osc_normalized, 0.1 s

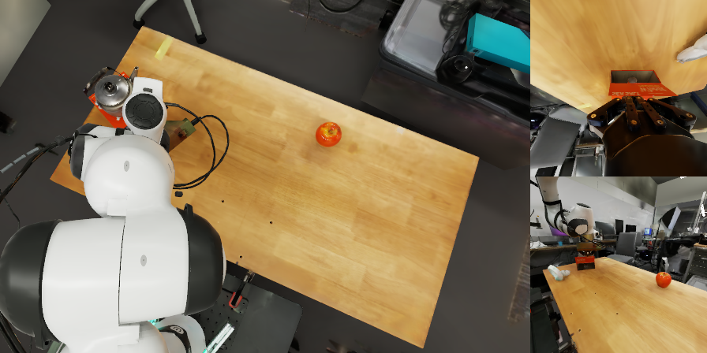R 500 349 101, 17 42 -89, -91 41 2, 0. Camera 294 -115 990, 21 9 -97, 41 -91 0

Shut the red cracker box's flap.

[-0.018, -0.047, -0.064, 0.000, 0.000, 0.000, 1.00]
